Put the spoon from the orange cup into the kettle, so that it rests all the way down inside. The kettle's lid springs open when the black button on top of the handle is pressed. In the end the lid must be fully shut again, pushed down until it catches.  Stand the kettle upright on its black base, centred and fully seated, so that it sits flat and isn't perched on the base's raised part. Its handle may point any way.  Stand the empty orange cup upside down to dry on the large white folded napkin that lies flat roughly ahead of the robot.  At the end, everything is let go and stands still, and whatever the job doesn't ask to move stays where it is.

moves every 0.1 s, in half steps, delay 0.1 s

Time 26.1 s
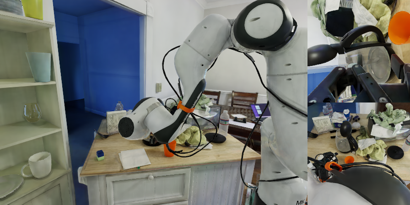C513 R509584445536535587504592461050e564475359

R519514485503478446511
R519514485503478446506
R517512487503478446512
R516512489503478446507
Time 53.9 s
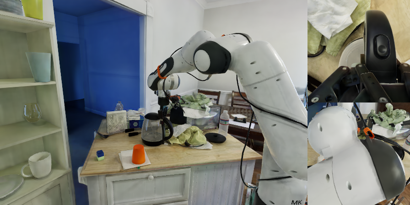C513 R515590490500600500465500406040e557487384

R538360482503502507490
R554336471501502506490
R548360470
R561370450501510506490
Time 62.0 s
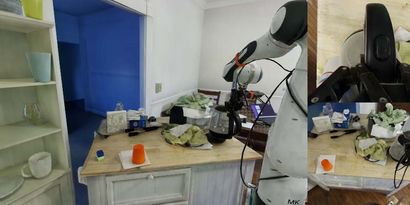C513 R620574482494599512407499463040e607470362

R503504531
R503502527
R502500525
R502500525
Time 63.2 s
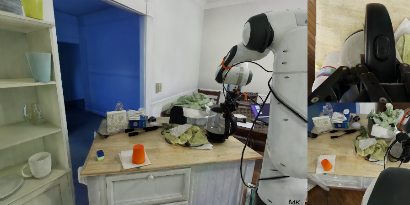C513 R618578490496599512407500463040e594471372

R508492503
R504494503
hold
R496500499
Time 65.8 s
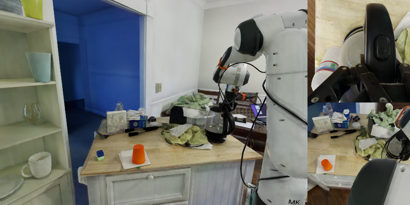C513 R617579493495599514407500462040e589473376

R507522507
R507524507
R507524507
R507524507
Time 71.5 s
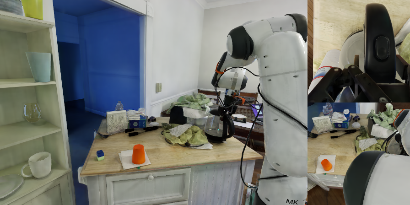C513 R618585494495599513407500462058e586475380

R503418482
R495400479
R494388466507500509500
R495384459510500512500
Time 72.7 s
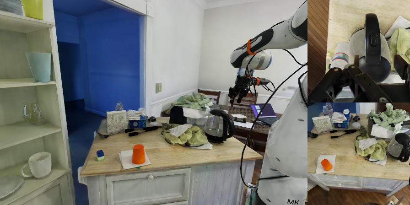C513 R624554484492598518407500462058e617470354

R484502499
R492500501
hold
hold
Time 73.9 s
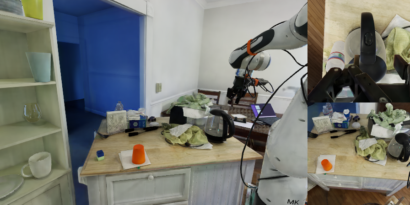C513 R622554484491598519407499462058e618471353

hold
hold
hold
hold
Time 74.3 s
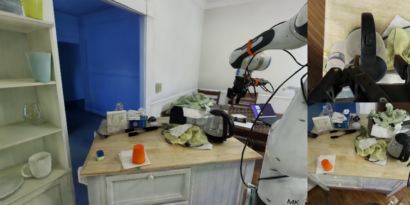C513 R622555484491598519407499462058e618471353

hold
hold
hold
hold
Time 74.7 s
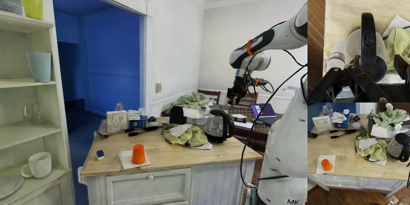C513 R622555484492598519407499462058e618471353

done
